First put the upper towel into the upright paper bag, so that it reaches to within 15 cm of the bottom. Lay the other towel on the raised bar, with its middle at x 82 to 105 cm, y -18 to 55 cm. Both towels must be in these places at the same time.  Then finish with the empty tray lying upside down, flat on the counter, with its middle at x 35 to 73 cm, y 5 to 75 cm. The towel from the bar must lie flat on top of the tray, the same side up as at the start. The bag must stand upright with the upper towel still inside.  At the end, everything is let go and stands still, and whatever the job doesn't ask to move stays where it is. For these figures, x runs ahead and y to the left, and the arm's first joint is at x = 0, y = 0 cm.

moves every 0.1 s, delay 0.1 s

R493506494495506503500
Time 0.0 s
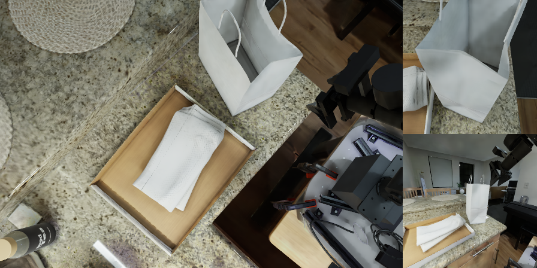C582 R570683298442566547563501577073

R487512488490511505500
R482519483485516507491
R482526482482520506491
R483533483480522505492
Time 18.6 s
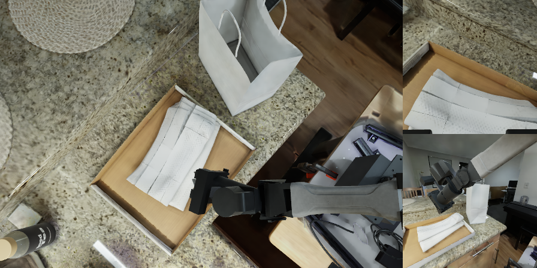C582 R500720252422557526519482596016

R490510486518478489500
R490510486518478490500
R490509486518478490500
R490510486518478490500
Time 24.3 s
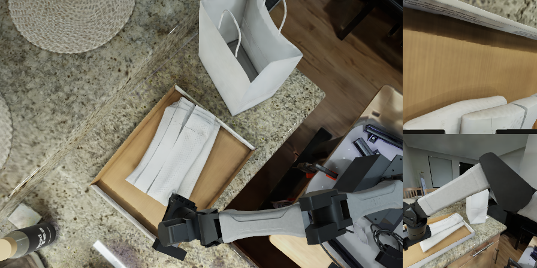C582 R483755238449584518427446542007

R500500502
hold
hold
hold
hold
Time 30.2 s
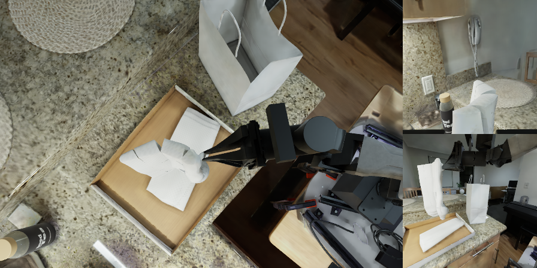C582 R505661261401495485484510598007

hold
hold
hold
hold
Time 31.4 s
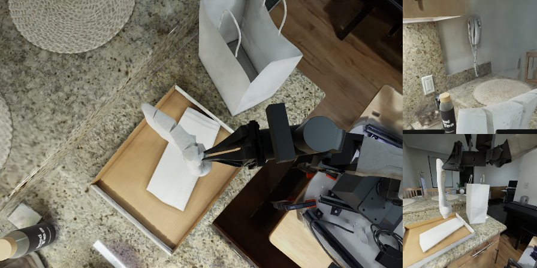C582 R505662261401496485484510598007

hold
hold
hold
hold
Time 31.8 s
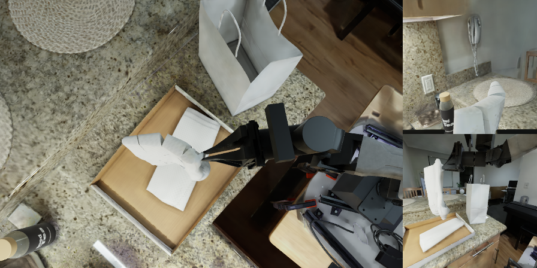C582 R505662261401496485484510598007

hold
hold
hold
hold
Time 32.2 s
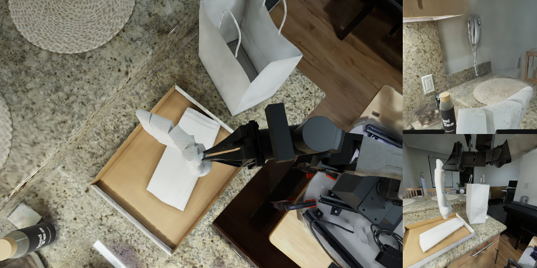C582 R505662261401496485484510598007

hold
R512479505500504500493
R524460510500508500493
R534437513501512503493
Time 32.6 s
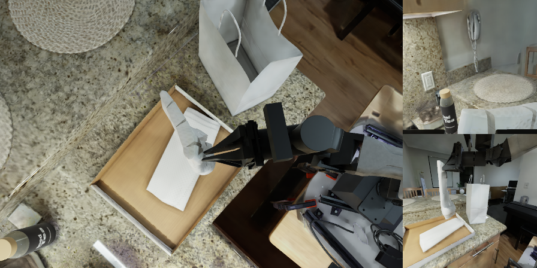C582 R506663261401501485485513598007

R529433511503510509493
R531425515504512511493
R534434519503514506493
R537437522502516503493
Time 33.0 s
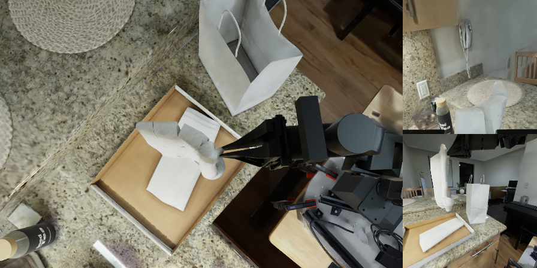C582 R514646262400500493493512599007

R541429524503517505493
R544424525504517507493
R547427529504517508493
R548434532504517507493
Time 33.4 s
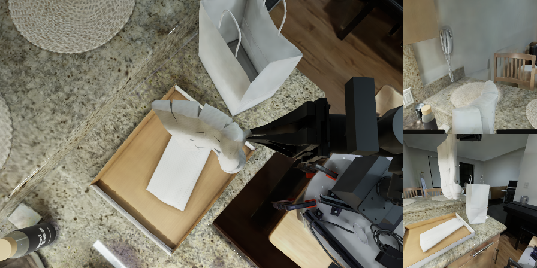C582 R524628268400501507507511599007

R550444536504516506493
R550450538505515505493
R545460536505512504493
R539466531505509504493
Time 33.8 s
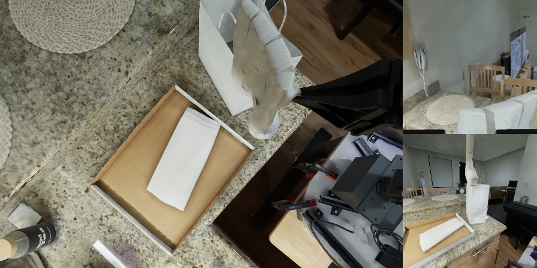C582 R541610283404496527526509596007

R530476524505506503493
R520485527505503502493
R514491532506501502493
R506497524504499501493
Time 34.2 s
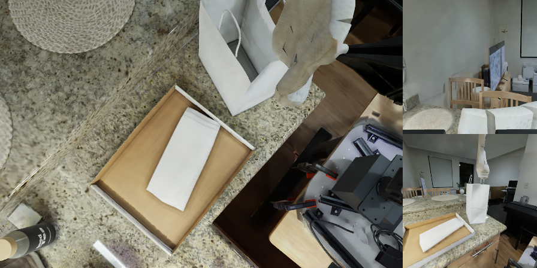C582 R550602292406491534533506594007

R496503524505497501493
R491504526508495502493
R493506521506496502493
R489518522504495499493
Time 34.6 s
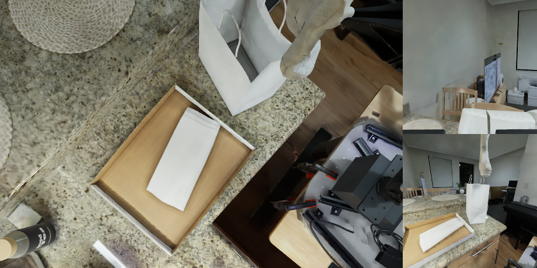C582 R550599303407482533534500594007

R485523523503494498493
R485524526502495498493
R487525521501496497493
R489524516499497497493
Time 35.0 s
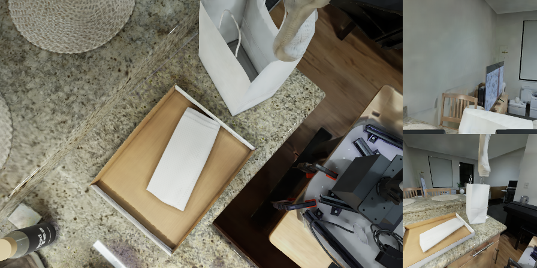C582 R546601309406480529530497595007

R492521513498498497493
R494519512497498497493
R494519512497499497493
R494517512497499498493
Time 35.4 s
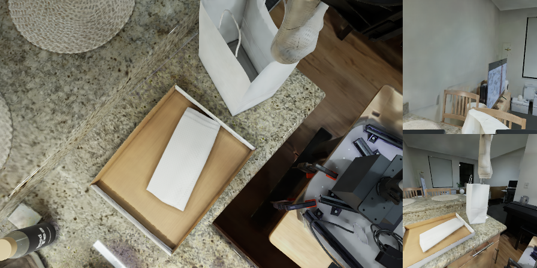C582 R544604313406482527528497596007

R495514510498499498493
R496512510
R497511509498499499493
R498508507
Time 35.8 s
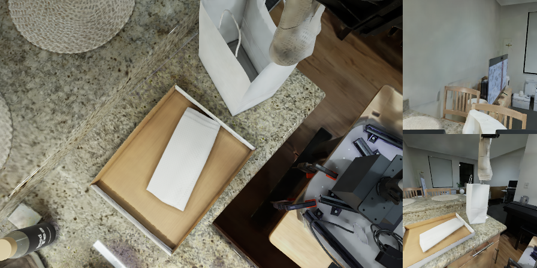C582 R542607315405484527528498596007

R500505504
R501504502
R501503502
R501504502
R501504502
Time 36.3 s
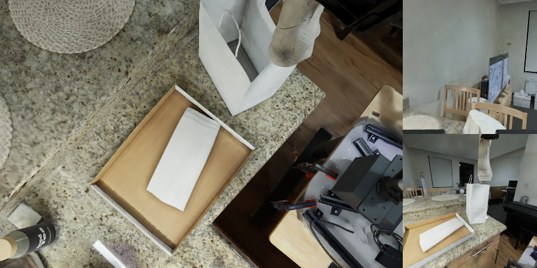C582 R542608316405484527528498596007

R501505502
R500506501
R499506501
R500504500
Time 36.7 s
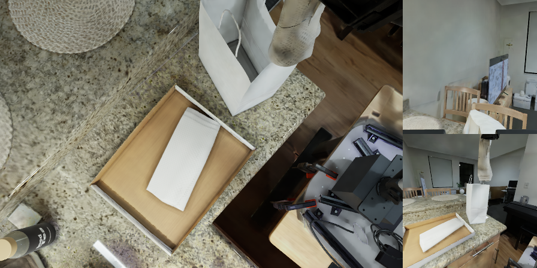C582 R542608317405484527527498596007

hold
hold
R501498499
R501498499
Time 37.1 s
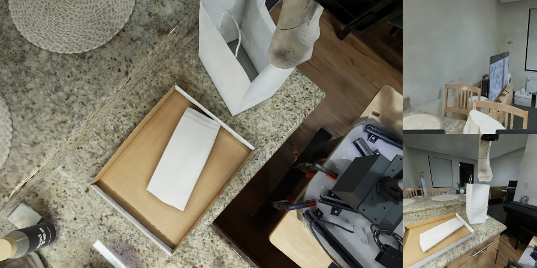C582 R541610317405485527527499596007

R501498499
R501498499
R501498499
R501498499
R501498499
R501498499
R508496486499507500493
R515493474497514500493
R515491476498513500493
R518485474499517501493
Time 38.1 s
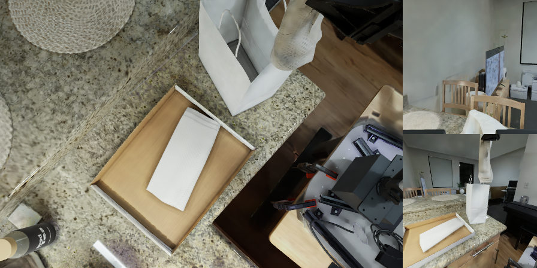C582 R544609310406487532532502595007

R520491476497521499493
R513500487497518498493
R514502492496520496493
R515508494493521493493
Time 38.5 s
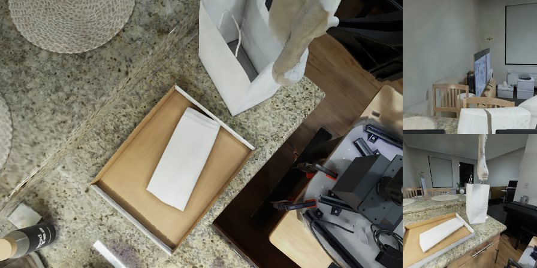C582 R549606301412488546545505589007

R511506496494518494493
R515494496496518496493
R517492496495519496493
R513495496495517496493
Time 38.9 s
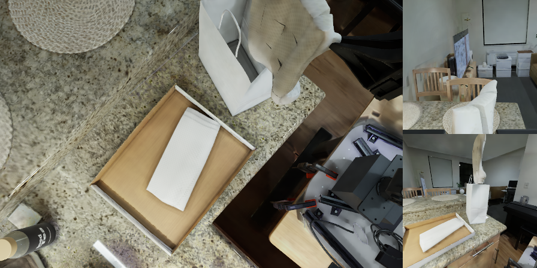C582 R552611296418502558558507581007

R508500501495517495493
R506505503495517494493
R505505502496516494493
R505502502497514496493
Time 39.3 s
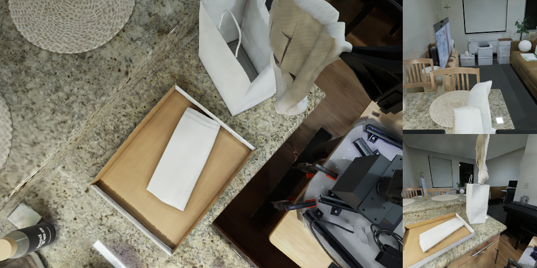C582 R554612295426510566567506574007

R505501502499516495493
R506501501500518494493
R504502501500516495493
R504501504501513497493
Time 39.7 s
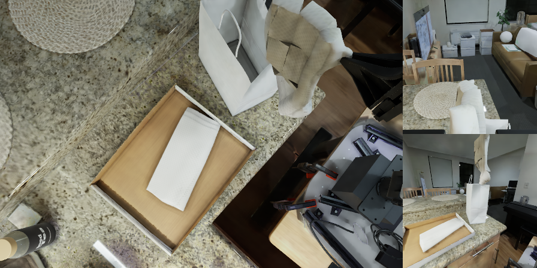C582 R555614293435516575576502565007

R505499504501510498493
R504498502501507499493
R502498500500505499493
R500499500500503500493
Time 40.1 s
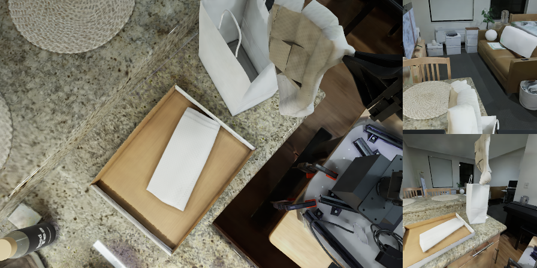C582 R557614294442517580581499559007

R498498499
R498499499
R498499500
hold
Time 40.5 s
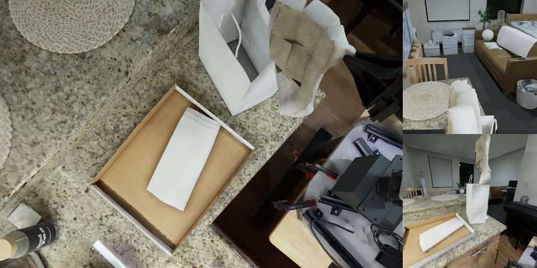C582 R557614294444517581582499557007

hold
hold
hold
hold
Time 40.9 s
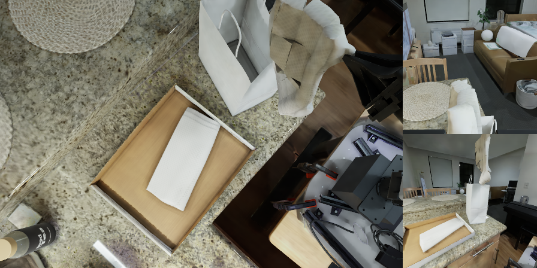C582 R557613294444517581582499557007

hold
R500493500502500500493
R501485501503500502493
R502480503504500502493
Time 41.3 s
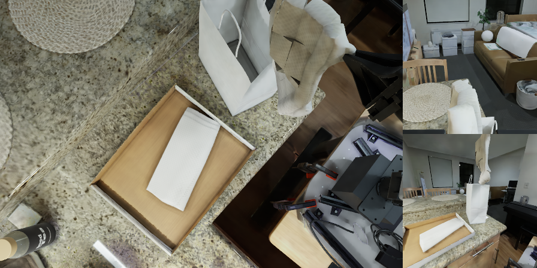C582 R556612294444516581582500557007

R503480505505500501493
R502483508505500500493
R500486510505500499493
R500493509504500498493
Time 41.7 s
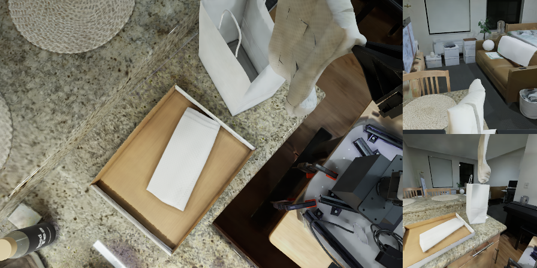C582 R556604295444509582582502557007

R500498507503499498493
R500501504502499498493
R500502503501499497493
R502502502501499497493
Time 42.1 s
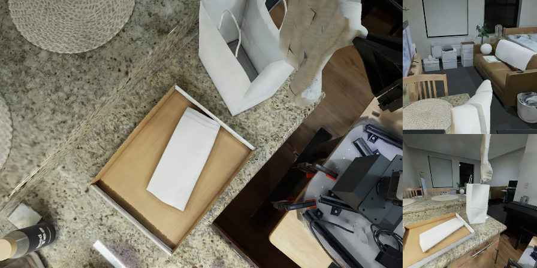C582 R556604297444508583583501556007

R502499501
hold
hold
hold
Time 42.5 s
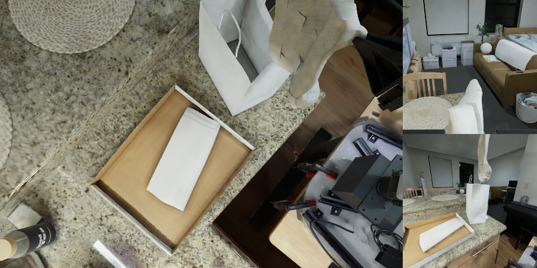C582 R556604297444509582583499556007

hold
hold
hold
hold
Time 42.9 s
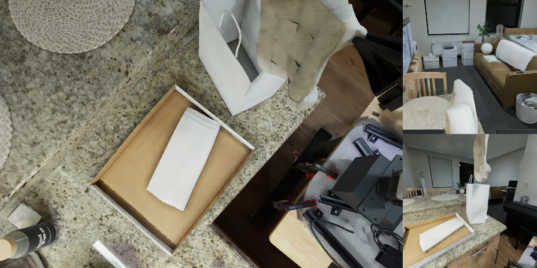C582 R556604297443509582582499557007

hold
hold
hold
hold
